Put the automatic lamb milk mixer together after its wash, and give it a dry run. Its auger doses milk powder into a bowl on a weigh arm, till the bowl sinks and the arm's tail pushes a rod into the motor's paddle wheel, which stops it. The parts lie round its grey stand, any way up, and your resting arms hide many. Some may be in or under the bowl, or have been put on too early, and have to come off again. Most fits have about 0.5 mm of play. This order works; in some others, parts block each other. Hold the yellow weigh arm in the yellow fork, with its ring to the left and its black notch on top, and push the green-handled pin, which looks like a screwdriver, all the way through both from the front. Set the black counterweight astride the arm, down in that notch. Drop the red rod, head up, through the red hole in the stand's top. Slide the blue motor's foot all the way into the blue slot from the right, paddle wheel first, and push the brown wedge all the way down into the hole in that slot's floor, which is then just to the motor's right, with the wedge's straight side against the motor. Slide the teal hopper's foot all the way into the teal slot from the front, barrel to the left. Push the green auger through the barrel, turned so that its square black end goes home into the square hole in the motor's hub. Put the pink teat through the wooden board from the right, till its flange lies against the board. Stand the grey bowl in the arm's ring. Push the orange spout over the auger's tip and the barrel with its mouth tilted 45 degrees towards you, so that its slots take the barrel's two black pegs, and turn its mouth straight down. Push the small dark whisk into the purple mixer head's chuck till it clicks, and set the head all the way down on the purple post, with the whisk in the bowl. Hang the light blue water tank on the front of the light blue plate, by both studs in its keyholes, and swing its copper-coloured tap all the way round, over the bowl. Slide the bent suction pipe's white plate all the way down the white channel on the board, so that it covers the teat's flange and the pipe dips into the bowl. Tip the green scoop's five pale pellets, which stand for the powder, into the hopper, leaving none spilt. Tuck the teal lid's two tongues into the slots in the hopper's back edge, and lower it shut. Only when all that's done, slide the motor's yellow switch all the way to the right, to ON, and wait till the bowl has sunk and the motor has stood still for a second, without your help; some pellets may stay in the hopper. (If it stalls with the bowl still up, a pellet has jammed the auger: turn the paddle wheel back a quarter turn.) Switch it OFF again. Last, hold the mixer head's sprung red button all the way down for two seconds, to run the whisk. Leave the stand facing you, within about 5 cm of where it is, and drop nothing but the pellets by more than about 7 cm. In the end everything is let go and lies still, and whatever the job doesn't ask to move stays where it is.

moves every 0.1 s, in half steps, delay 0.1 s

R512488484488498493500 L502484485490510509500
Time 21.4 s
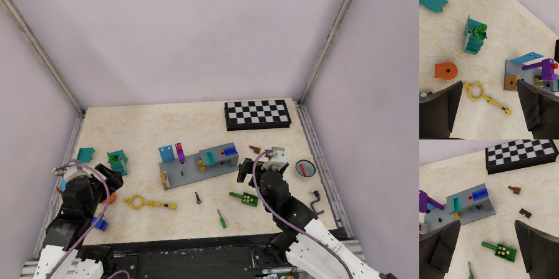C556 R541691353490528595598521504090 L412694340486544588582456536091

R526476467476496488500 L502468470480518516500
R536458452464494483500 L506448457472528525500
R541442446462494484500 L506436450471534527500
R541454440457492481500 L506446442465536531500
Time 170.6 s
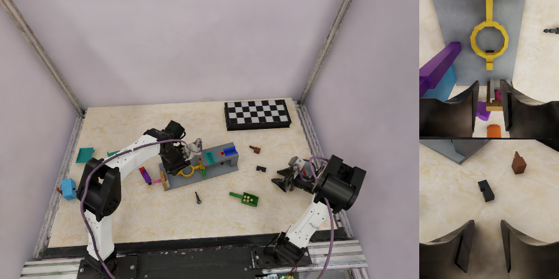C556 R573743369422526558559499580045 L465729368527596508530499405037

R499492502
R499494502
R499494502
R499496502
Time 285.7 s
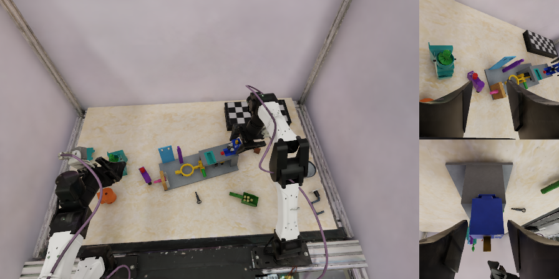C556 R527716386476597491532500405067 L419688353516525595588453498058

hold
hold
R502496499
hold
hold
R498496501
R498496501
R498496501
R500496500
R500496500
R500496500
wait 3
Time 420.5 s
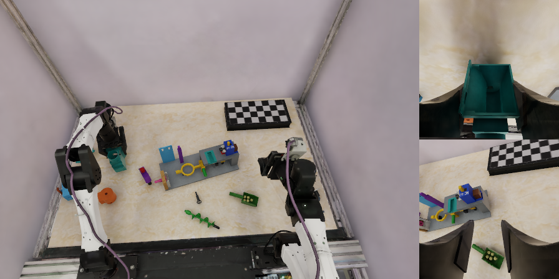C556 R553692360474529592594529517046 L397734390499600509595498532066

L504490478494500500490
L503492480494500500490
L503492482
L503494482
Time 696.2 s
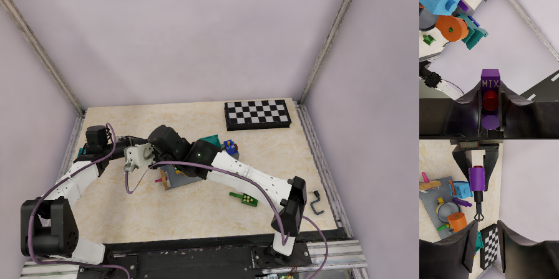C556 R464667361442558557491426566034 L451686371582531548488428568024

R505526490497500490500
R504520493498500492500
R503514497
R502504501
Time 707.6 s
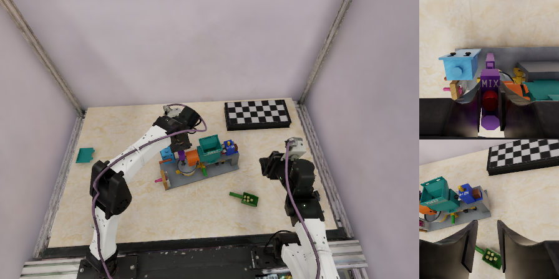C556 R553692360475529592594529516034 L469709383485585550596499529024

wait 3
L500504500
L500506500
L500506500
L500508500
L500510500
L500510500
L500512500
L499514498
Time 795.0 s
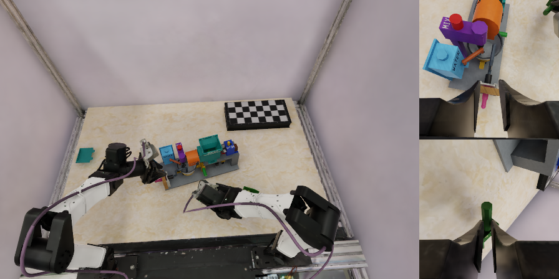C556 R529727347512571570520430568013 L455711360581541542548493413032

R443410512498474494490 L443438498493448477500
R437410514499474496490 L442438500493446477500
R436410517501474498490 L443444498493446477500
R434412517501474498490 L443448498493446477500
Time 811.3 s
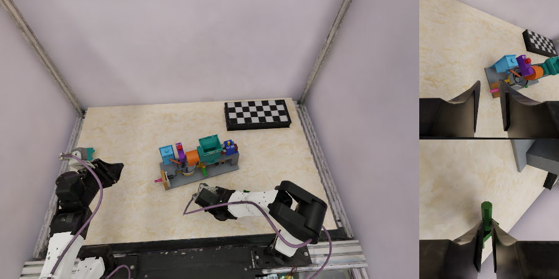C556 R531735346518572567519430569014 L419688352516525595588452498032

R504496501
hold
hold
hold
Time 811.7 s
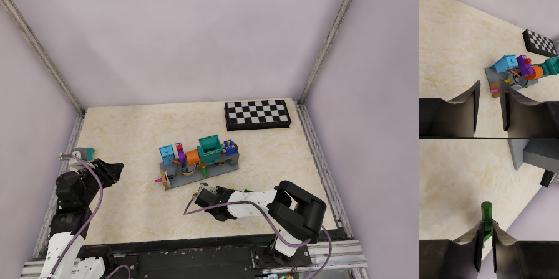C556 R531735346520570569518429567014 L419688352516525595588452498032

hold
hold
hold
hold
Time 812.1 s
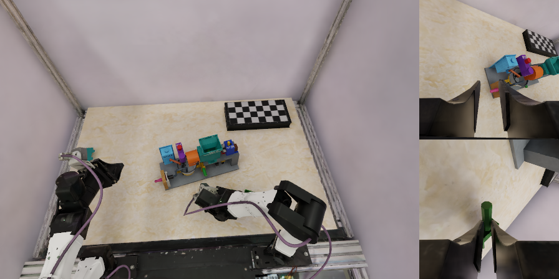C556 R532735346521570568518429568014 L419688352516525595588452498032

R498506501
R498512501
R498516501
R496520501
R498524501499500504490
R498522501
R500524500
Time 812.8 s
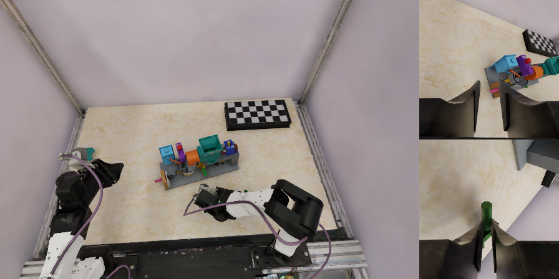C556 R531736346521570568518429568014 L419688352516525595588452498032

R500524500
R500524500
R502524499
R500522500
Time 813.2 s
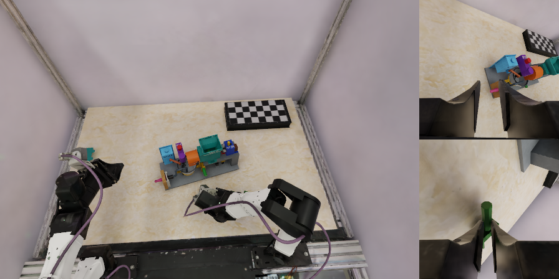C556 R531739346521570568518429568014 L419688352516525595588452498032

R500522500
R500518500
R500514500
R502512499
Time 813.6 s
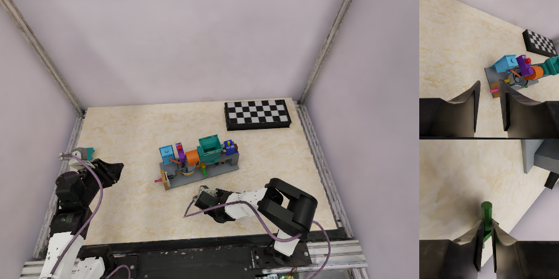C556 R531740346520570568518429568014 L419688352516525595588452498032

R502510499
R504510499
R504510499
R504510499
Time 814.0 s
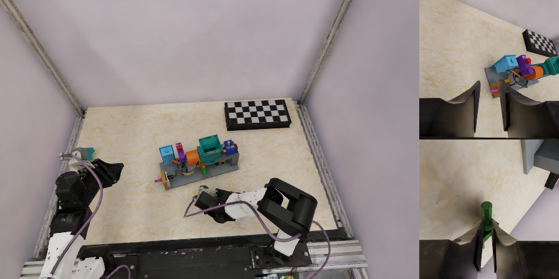C556 R531741346520570569518428567014 L419688352516525595588452498032

R500506500
R498504499
R498504499
R498504499
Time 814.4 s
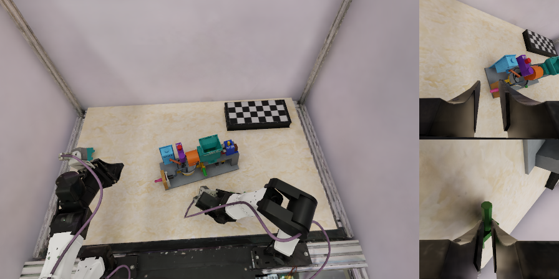C556 R531741346520570569518428567014 L419688352516525595588452498032

R499504498
R499504498
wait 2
R499502498498500501514
R499498498500500500512
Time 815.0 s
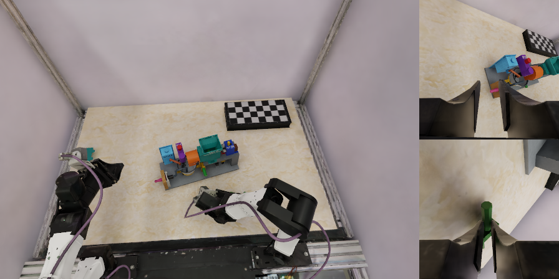C556 R531741346519570569518429568014 L419688352516525595588452498032

R499498498500500500511
R502496501
R501490498
R500484494
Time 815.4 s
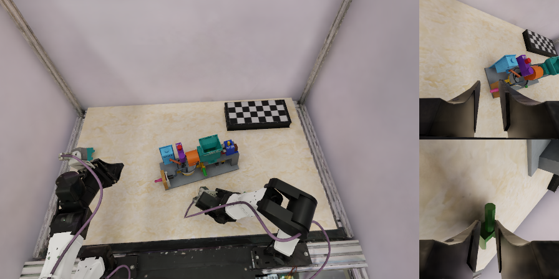C556 R531742345518571568518430569025 L419688352516525595588452498032

R500478487
R501470483
R494458473
R489444468
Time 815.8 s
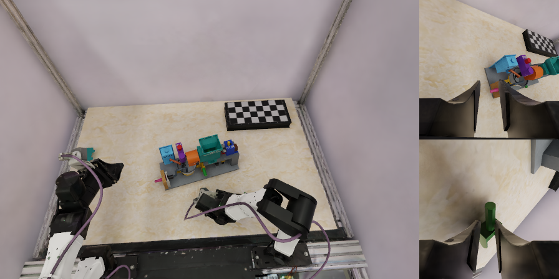C556 R531742343520572567517431570025 L419688352516525595588452498032

R487446479506502500500
R490452493509502502500
R497464503509504502500
R498468507508502500500
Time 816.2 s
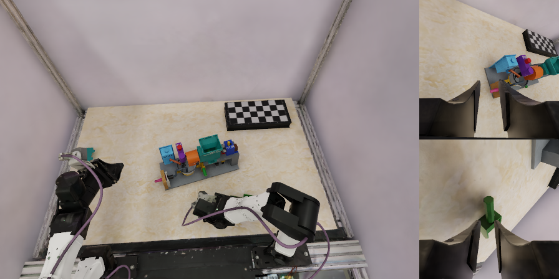C556 R530739339519573566517431571025 L419688352516525595588452498032

R494468508509502502500
R494468508511502501500
R492470509511502501500
R494478508509500502500
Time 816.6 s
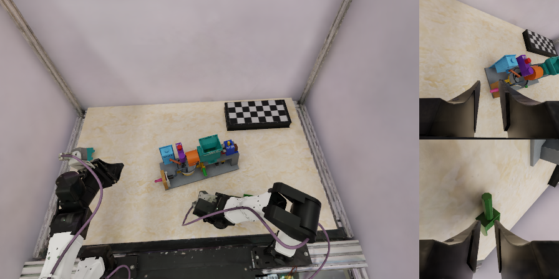C556 R531737339520572566517431570025 L419688352516525595588452498032

R497488505
R501496504
hold
hold
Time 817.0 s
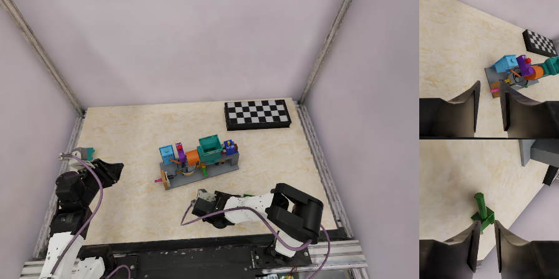C556 R530735340520570569518429568025 L419688352516525595588452498032

hold
hold
R506482505500504508500 L480508516492486500540
R511460509503506518500 L461516532485472498540
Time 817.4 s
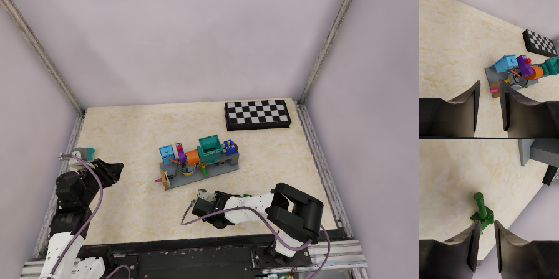C556 R530735340520570569518428568025 L419688352516525595588452498038

R517438514505510530500 L443522548479460498540
R522426517506512536500 L433522557477452499520
R529430514502514537500 L428516561479450500515
R530438510498512536500 L426514559481448499505
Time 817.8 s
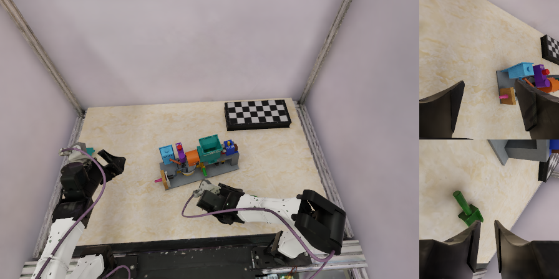C556 R531724343512567573534428560025 L411695359500538592586453519087

R521464502494506523500 L443498542490460501500
R516466504495504526500 L443500542490460501500
R508462506494504531500 L440506543490458501500
R504468507496504528500 L447504540490464501500
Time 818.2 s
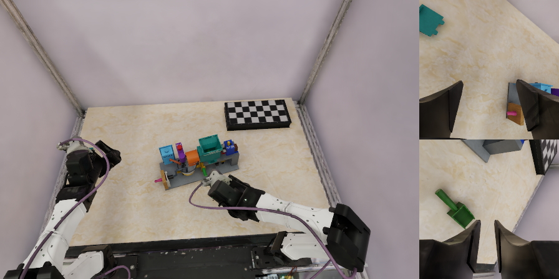C556 R536715344507566575549432555025 L403699366482546587581457540090

R506456513498506536500 L443516542485460500500
R501454512501504537500 L438518543485456500500
R501468510497502532500 L446510537487462500500
R500462513500502535500 L442522536485460500500
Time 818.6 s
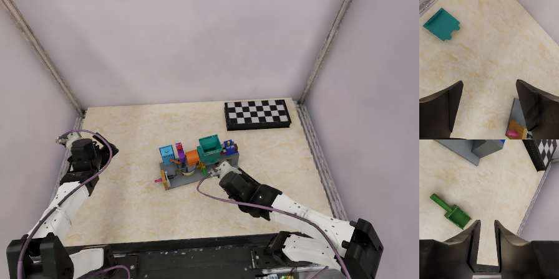C556 R540708346501565576563440550025 L396703373468553579573461556090

R496460516501502539500 L438530531481456499500
R493470512499500534500 L447522526485462500500
R492464517503502539500 L439530528482458501500
R489462518504500543500 L433536522480454502500
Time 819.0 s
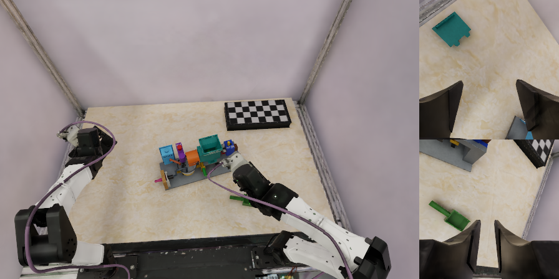C556 R543703348497562578574449544025 L390708380457558569563465569090

R488470516503500539500 L441526519482460501500
R488462522507502544500 L437536519480456502500
R483456526511502551500 L434544511475454501500
R478462525509500543500 L443532506480460502500
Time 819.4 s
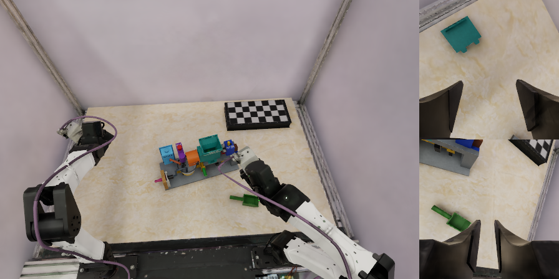C556 R546700349493561579582459539025 L384713386446563556550470581090

R481458528512502549500 L440542503477456500500
R479458529513500552500 L440550495473452502500
R485456534516502560500 L432554501470446503500
R491458534518506561500 L430562497468444503500
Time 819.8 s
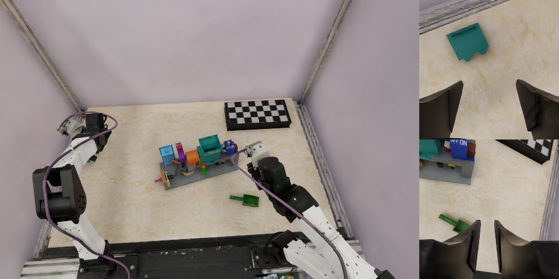C556 R549696351488556582591473532025 L377719392438567541534477591090

R477470528514498548500 L447550476470456503500
R474486524511494545500 L454542464471460502500
R476496524509494543500 L459532458472462504500
R482500524508496541500 L461524466476466505500
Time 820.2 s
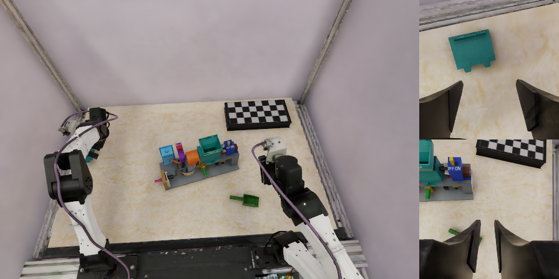C556 R551691354484546587597490523025 L370728396433571522516485598090

R486498523510496541500 L463528465474468505500
R480492523513494538500 L468528455474472503500
R480494523513494536500 L471520458476476505500
R480494523511494532500 L473516458476478505500
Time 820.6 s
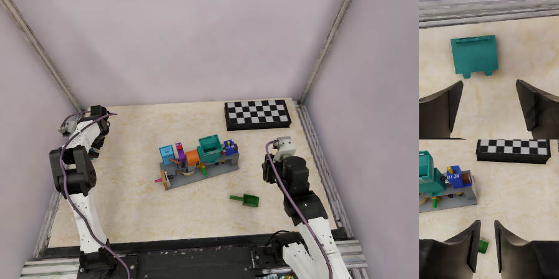C556 R553692355482542589598505517025 L367733396432572510504490599090

R478492519512492526500 L477508459479482506500
R483494520512492526500 L481502462483488507500
R487496518513494530500 L484498461483490507500
R492498521512496534500 L485496463485492506500
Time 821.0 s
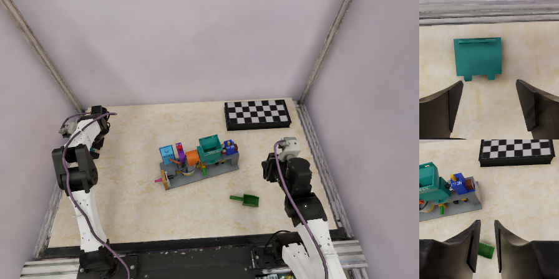C556 R554692357481537591598514515025 L366735396432573504498493600090

R489496520513496532500 L485496463485494506500
R482494518511492524500 L484494467485494506500
R479490513511488516500 L485496471487496506500
R478490511510488512500 L491496476488496503500
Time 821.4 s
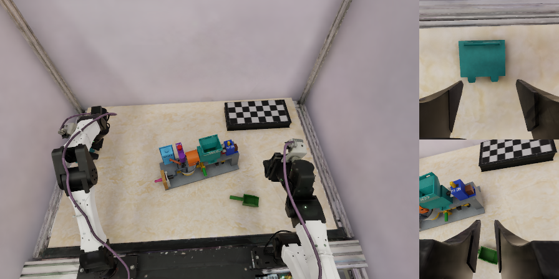C556 R555693358481533592596525511025 L365735394430572501497495600090

R482492509509488508500 L496498487492498502500
R484496509508490506500 L500500494
R484498509508490506500
R485498506506490505500 L502504501
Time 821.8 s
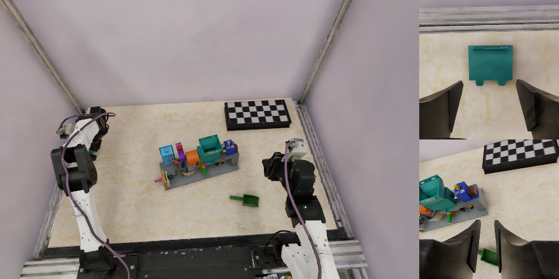C556 R554692359479531593595527513025 L364734391429570497495499600090

R489496505505492503500 L503504503
R493494504504496501500 L503502503
R497496503 L501500504
L503498503
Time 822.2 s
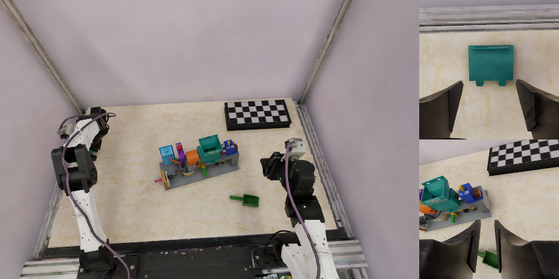C556 R552692360475528593594528517025 L364734391429570497495500600090

L503498503
R499504498
R500506500
R502504499
R502504499
R502504499
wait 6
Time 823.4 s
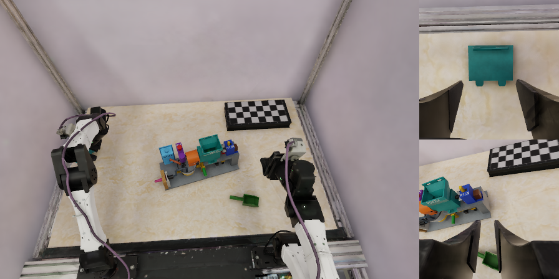C556 R552691360475528593595528517025 L364734391429570497495500600090

L487514500
L477524500501500498500
L477526500
L472534498
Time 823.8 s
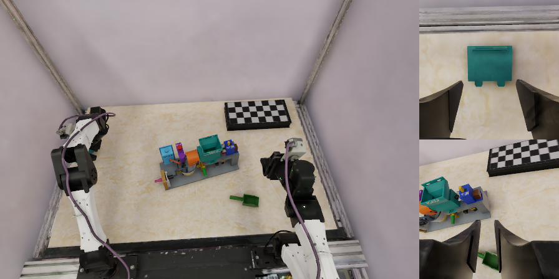C556 R552692360475528593595528517025 L363734392429570497495498600090

L473542493
L479544494496504495500
L483546492494504495500
L486542494494504495500
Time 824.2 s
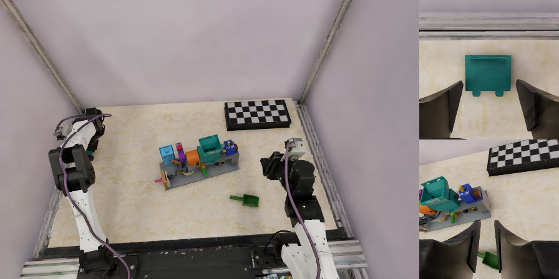C556 R552692360475528593595528517025 L359736392429570498494497600090

L486540494497504497500
L488536493
L487536491
L486532494
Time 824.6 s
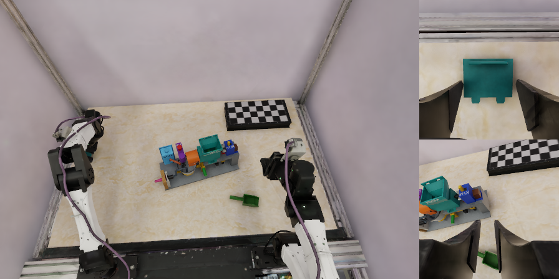C556 R552692360475528593595528517025 L357739392429571498494497600090

L488530493
L491530492495502497500
L495528491495502497500
L497528490494502495500
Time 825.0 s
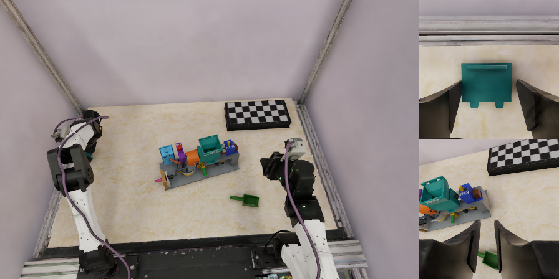C556 R552692360475528593595528517025 L356739392429570499494496600090

L497524490495502497500
L498524492495502497500
L497522490
L498518492
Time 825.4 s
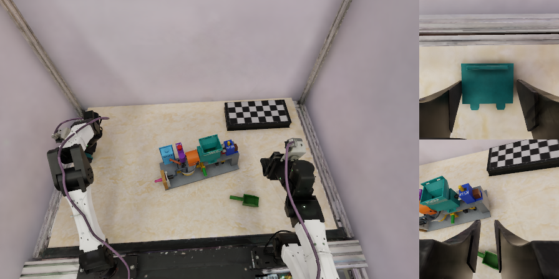C556 R552692360475528593595528517025 L356741392429571498495497600090

L501508496
hold
hold
hold
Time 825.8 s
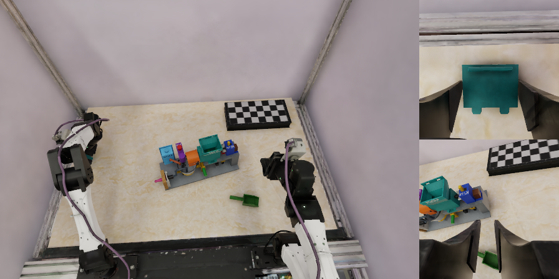C556 R552692360475528593595528517025 L356743391430571497495499600090

L500498500500500500460
L500498500500500500460
L500498500500500500460
L500498500500500500460
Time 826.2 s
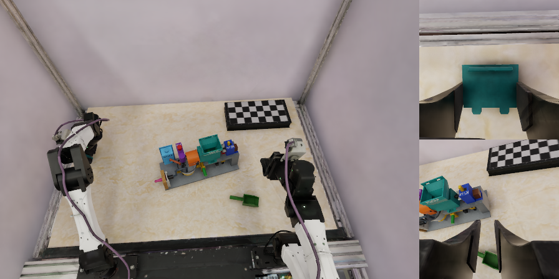C556 R552692360475528593595528517025 L356743391430571497495499600077

L500498500500500500460
L500498500500500500460
hold
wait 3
R485492498494498516519 L502476499
